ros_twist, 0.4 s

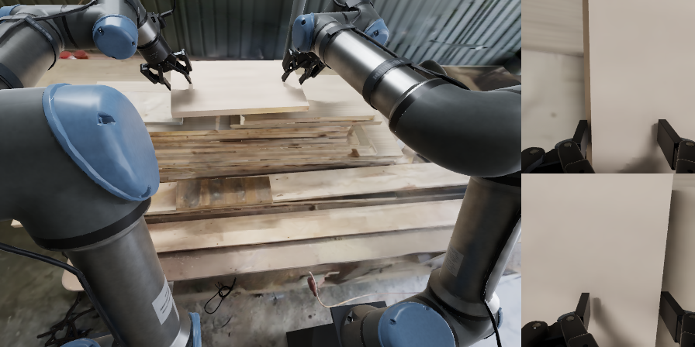R 742 -184 345, 10 35 -93, 17 -93 -33, 62. L 720 183 343, 17 -32 -93, 8 -94 33, 62. Camera 25 43 849, 55 -13 -82, -10 -99 9

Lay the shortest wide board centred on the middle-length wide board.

right_twist: {linear: {x: 0.003, y: -0.061, z: -0.001}, angular: {x: 0.01, y: 0.00, z: -0.02}}
right_gripper: {position: 0.062}
left_twist: {linear: {x: 0.007, y: -0.061, z: 0.000}, angular: {x: 0.00, y: -0.01, z: -0.03}}
left_gripper: {position: 0.062}
